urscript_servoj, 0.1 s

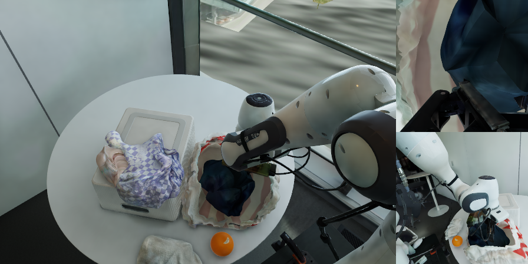R joints -23 7 13 -144 0 153 37, 466 -75 112, 1 3 -100, 74 67 3, 55. Camera 60 336 969, 56 -33 -76, -51 -86 0
servoj([-0.4038, 0.1271, 0.2271, -2.5131, -0.0007, 2.6621, 0.6454])
rq_move(97)

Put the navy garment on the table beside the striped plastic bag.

servoj([-0.4697, 0.1937, 0.2862, -2.5639, 0.2054, 2.8439, 0.4382])
rq_move(57)
